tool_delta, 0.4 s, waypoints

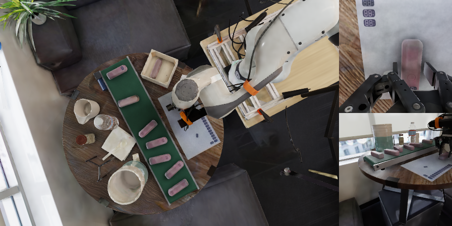R 51 942 117, 0 100 0, -88 0 -47, 45. Camera 963, 0 100 8, 100 0 0

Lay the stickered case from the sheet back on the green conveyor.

R499500500500500500495
